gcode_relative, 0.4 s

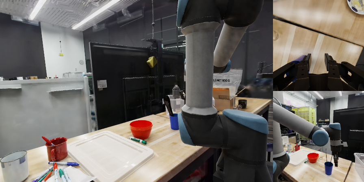R 356 -304 170, 9 -7 -99, -96 -27 -6, 30. Camera -100 543 361, 76 -64 -10, -64 -76 -4

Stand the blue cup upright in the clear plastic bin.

G91 G1 X-10.7 Y38.0 Z-13.3 A3.1 B-0.3 C1.1 S30.1
